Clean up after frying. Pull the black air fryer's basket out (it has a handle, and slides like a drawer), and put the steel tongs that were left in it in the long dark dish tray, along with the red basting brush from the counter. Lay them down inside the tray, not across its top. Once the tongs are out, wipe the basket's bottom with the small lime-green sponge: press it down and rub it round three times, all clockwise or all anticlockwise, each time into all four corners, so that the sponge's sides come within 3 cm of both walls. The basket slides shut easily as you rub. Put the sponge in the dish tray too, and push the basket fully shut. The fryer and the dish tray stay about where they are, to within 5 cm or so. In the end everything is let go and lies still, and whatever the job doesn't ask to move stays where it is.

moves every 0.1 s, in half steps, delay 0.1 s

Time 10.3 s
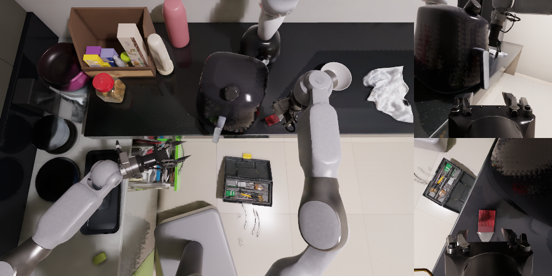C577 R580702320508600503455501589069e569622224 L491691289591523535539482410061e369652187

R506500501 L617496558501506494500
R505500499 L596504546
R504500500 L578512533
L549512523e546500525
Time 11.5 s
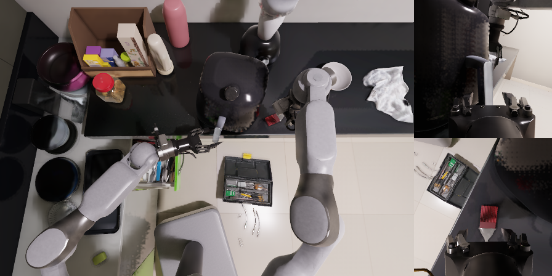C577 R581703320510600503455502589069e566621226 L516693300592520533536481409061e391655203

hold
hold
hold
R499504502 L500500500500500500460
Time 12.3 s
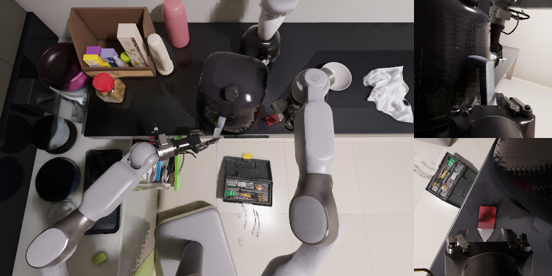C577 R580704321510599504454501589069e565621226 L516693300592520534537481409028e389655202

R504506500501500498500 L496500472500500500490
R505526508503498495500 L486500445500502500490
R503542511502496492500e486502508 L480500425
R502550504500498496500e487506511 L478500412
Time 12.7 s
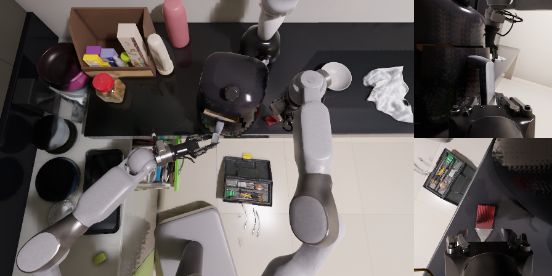C577 R580708323512599506453500588069e565621226 L512693292592520534538481409028e383654198

R503546499 L477500407500500500490
R505532496 L478500405e439476454
R504522498 L479498403e444476453
R505510499 L480500406
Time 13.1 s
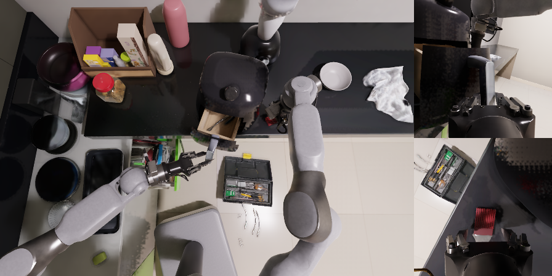C577 R580714323513599506452501588069e564622227 L507693275591520535539481410029e370651189

R505504499 L481498407
R504502500 L488498430
R504502500 L495498450
R503502499 L503498472
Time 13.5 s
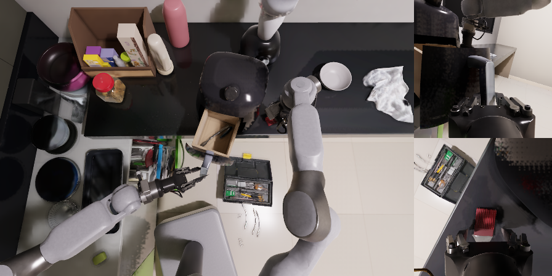C577 R580715323513599506452501588069e564623228 L502693263591520535539481410029e363649182

L506498483
L507498488
L507498488
L507500488
L507498488
L507498488
L507498488
R500500500499498497460 L507498488498502499540
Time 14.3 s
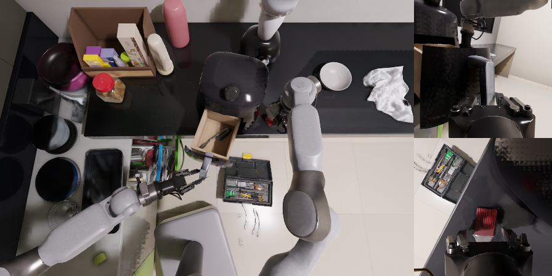C577 R580715323513599506453501588069e564623228 L502693262591520535539481410029e362649181

R500500500501498498460 L506498487498502499540
R498500499500500500460 L490498489500500500538
R501498498500500500460 L474496496500498500519
R502498501500500500460 L445496483495498504507
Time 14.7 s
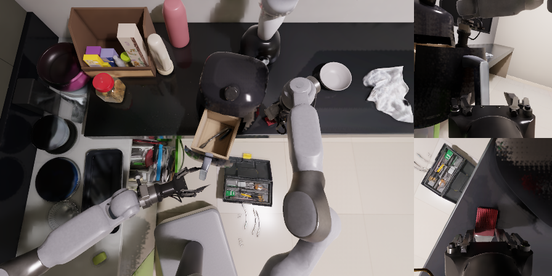C577 R581715323514599506452501588041e564623227 L501692259592520534538481409074e360648177

R500500500500500500460 L423498470493496508500
R500484500 L408518454480490521500
R498470499 L409542434466488533500
R493442491 L412542426466488538500
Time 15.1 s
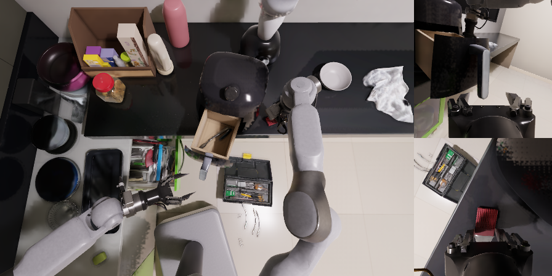C577 R581712322514599505453502588041e565620226 L484698249586539534546473415075e352642165

R487422483501500503490 L412544426465486539500
R470438438499502509490 L410544425466480538500
R455466396499504513490 L406542423468476537500
R440482371495500516490 L405542417471474536500e494438436
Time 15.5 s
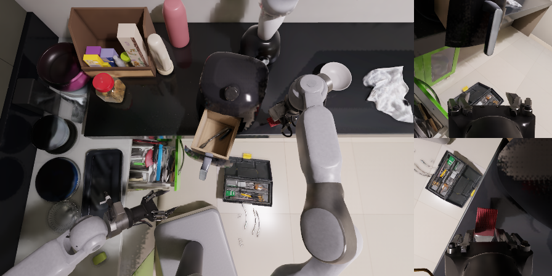C577 R577700311510599506456499590041e573611215 L463709233565569530566468431075e348632151

R429482366495498516490e571448393 L405540417474470536500e501432440
R429488366497498517490e566464395 L397544415476466537500
R430494369498496520490 L397540412477464535500
R424506375499492525490 L398536410477462530500e504460435
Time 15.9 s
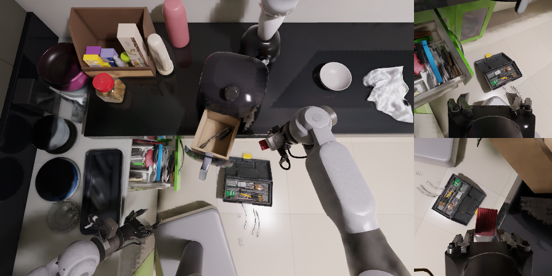C577 R563697284497600504456495590041e589605194 L441719215537588528587477457075e347623138

R417510382500490528490 L397534415479462527500e506462431
R408522389502486532490e560540415 L392532419480460521500
R405528394505482534490e551544419 L392530419479458515500
R400538398505478538490 L393526417479456511500e492536393
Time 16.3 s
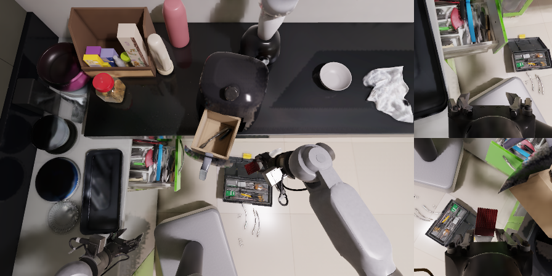C577 R546701262474597505451483585041e602613176 L417726197514597521599488488075e347621121

R392546405506474541490 L394524420481454508500e502538384
R388544414507474535490 L393524422481454508500
R387540420508474530490 L393524422482454506500
R380536428509472524490 L394522427482454506500e551416435
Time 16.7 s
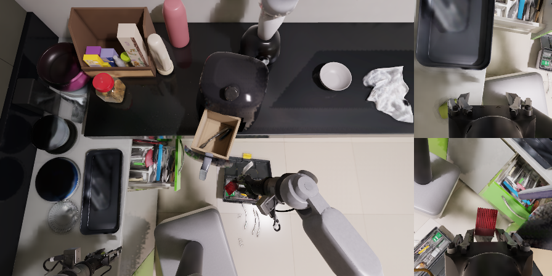C577 R522710246449586503443464574041e608623169 L395731180503599511598494521075e349622102

R378532436509472520490 L388522423481452508500e566376465
R368522448512472512490 L408516443485466510500
R364518458513472506490 L446512463491480504500
R355510462516470505490 L477506484497490501500e526448518
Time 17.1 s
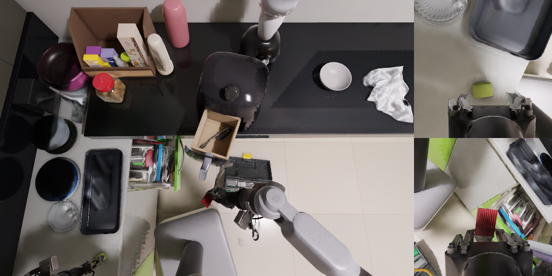C577 R496717235443582499433454558041e607646178 L379734167499600501590501544075e358607096

R354506468517472503490 L490502494e526444530
R349496472518472501490e384694615 L495502492
R352500471519470500490 L500502496
R353504472517470499490 Le517464529
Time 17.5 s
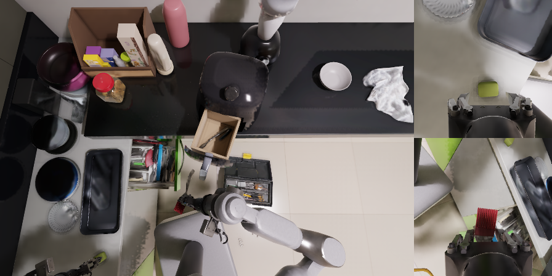C577 R466719230444583499423448536041e590686199 L377735167498600501589501546075e362600099

R358508473515470498490e371536607 Le524452538
R359510474517472499490e373508599 L496500495
R362512478518472497490
R361512475516472496490 L503500502e526458539
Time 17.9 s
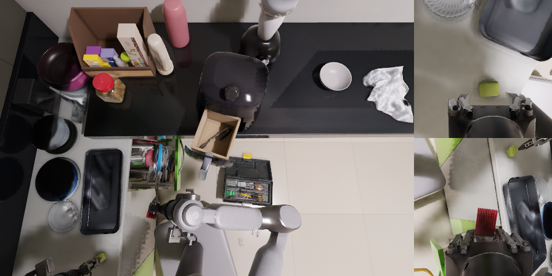C577 R435720224445584498417446512041e562693219 L377735166498600500589502546075e364595103

R364514479518474494490e362474566 Le533448546
R364514479518472494490e366454560 L495500497
R363514483518472494490
R365518484516476496490 Le529462541
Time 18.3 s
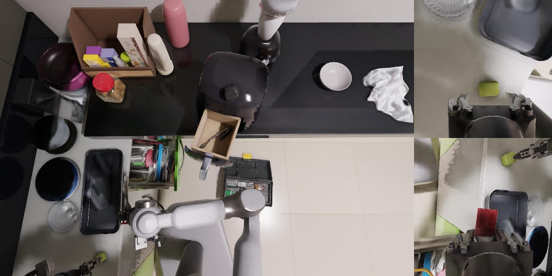C577 R406723218449586498415449488041e533689230 L377734166498600500589502545075e368590107

R368518483516476496490e371444520 Le536454549
R400532489512482496490e409444515 L495500497
R432546501509490496490
R465562504 Le528470538
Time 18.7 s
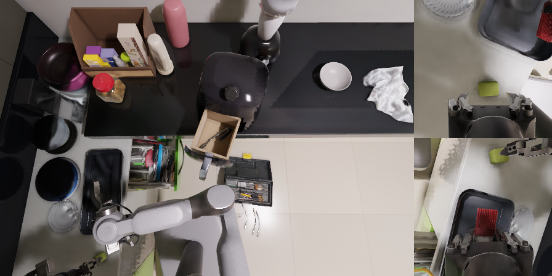C577 R384729215451587499417452471041e512682233 L377735166498600500589502546075e371586111

R478564501e489502496 Le534464544
R492552502e499496502 L498500496
R496532502
R495512501 Le520480528
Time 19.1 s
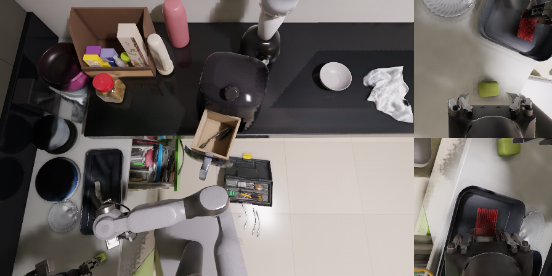C577 R381738215451587499417453471041e509682232 L377734166498600501589502546075e374583115

R498506499 Le520480528
hold
hold
hold
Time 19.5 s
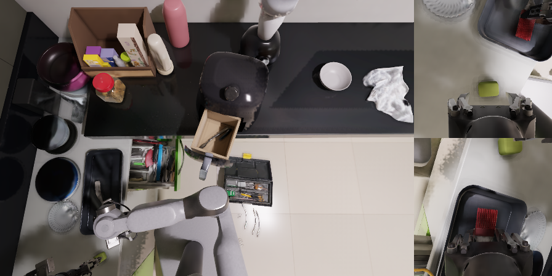C577 R380739215451587499417453471041e509683232 L377734167498600501589502545075e376581117

hold
hold
hold
hold
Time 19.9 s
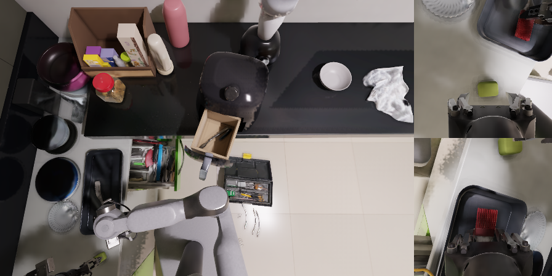C577 R380739215451587499417453471041e509683232 L377734167498600501589501545075e376581118

hold
R500498500500500500518 L500504500
R502496501500500500518 L500508500
R504486500500500500515 L500510500500498500500e506494529
R506476501500500500505 L502512501e508492533
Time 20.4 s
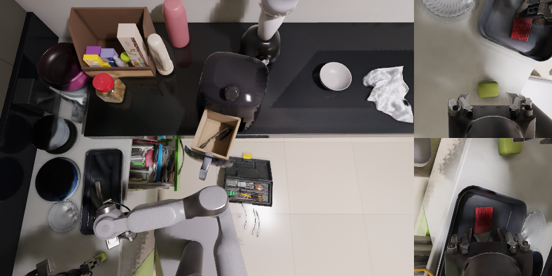C577 R381739215451587499417453471055e509682232 L377735167498600501589501546075e376581119

R517446506499502502500 L499514497497498501500
R527424509e523450523 L503516499
R550412533488518500500e547444526 L501520503500496500500
R572412555479530497500 L503524502
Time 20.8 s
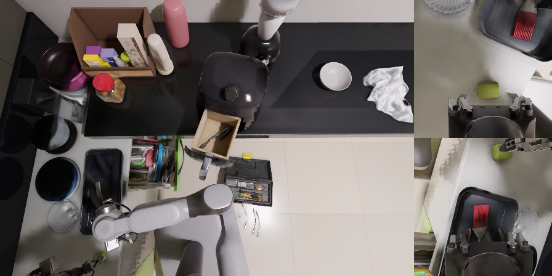C577 R387726216451587497415452478058e516676235 L377739166498600500588502548075e375582125

R583414571472538497500 L503526502500496500500e483514525
R584412569471540499500 L503526502e482516522
R587414573471540499500e589444511 L502524501500496500500
R586412570469540498500e588432509 L503524502501494498500
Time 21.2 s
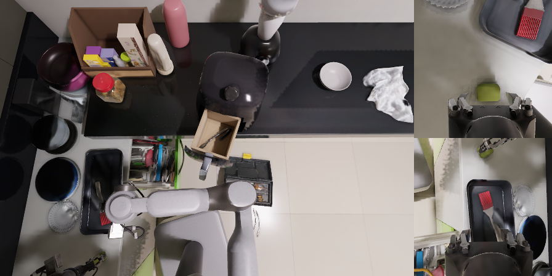C577 R406709230452587490413453515058e531669238 L378744166497600500586502550075e371584129

R589414577475542494500 L503516502
R590418571478542494500 L502506501
R593420563483540490500 Le488510486
R598422562488540486500e563414489 Le485512482
